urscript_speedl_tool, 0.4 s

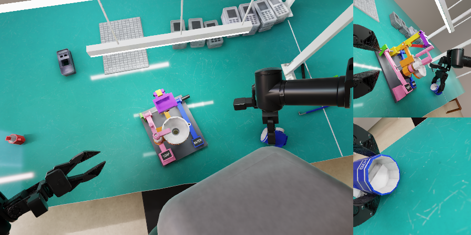R 402 838 142, 31 75 -59, 31 50 81, 64. L -267 710 53, 79 28 54, 37 48 -79, 35. Camera 861, 0 96 27, 100 0 0

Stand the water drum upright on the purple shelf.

speedl(in_tool([0.000, 0.000, 0.001, 0.01, 0.00, 0.00]), a=5) # right
rq_move(193) # right
speedl(in_tool([0.000, 0.000, 0.000, 0.00, 0.00, 0.00]), a=5) # left
rq_move(154) # left
